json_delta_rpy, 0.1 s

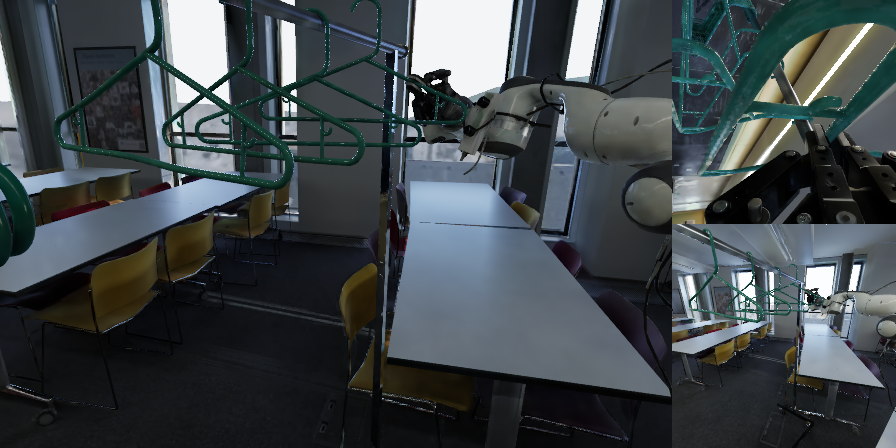R 656 130 759, -12 93 35, -16 -37 92, 9. Camera 56 728 710, 79 -55 -28, -57 -82 1

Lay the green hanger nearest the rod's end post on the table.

{"arm": {"rotation": {"roll": 0.2, "pitch": -0.1, "yaw": 0.0}, "grip": 0.00}}
